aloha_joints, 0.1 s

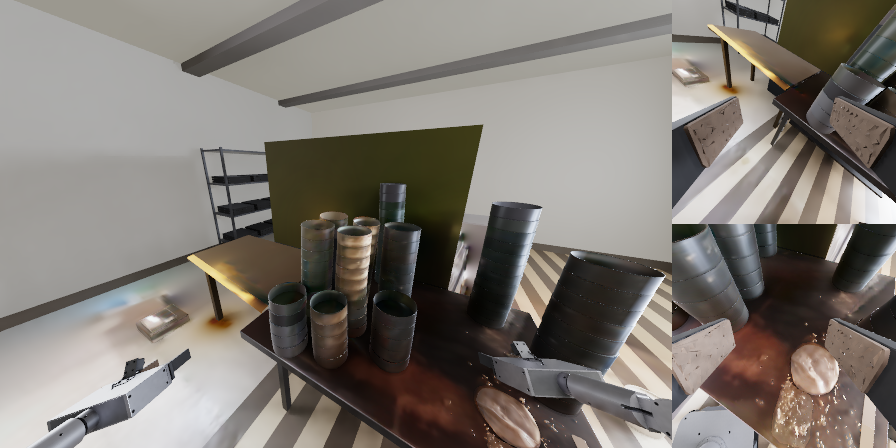R joints 65 -105 -60 -140 33 68 -7, 433 -452 258, 77 -2 -64, -4 -100 -2, 78. L joints 132 127 -77 -136 1 28 -8, 437 431 262, 93 -2 -38, 10 -95 31, 78. Torso joints 260. Base. Head 0 17. Camera 65 -3 759, 95 -2 -30, -2 -100 0
[2.296, 2.211, -1.350, -2.382, 0.011, 0.488, -0.141, 1.00, 1.135, -1.840, -1.055, -2.440, 0.574, 1.181, -0.122, 1.00, 0.260, 0.000, 0.000, 0.000, 0.000, 0.298]

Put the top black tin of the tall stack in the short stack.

[2.296, 2.211, -1.350, -2.382, 0.011, 0.488, -0.141, 1.00, 1.136, -1.840, -1.056, -2.440, 0.574, 1.180, -0.122, 1.00, 0.260, 0.008, 0.000, 0.019, 0.000, 0.298]
